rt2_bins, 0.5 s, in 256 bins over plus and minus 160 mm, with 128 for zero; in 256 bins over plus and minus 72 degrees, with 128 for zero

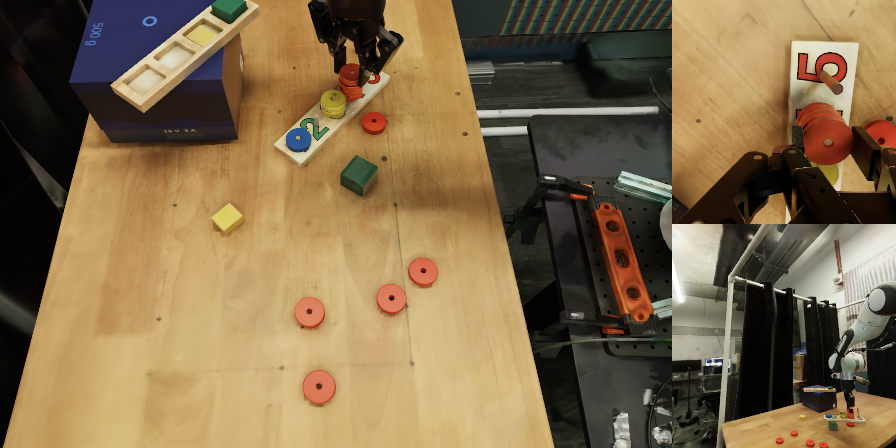R 550 -168 57, 0 -1 -100, -82 57 -1, 36. Camera 545 335 554, 2 -45 -89, -100 -6 0

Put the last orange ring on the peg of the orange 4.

0 128 128 128 128 128 128 236
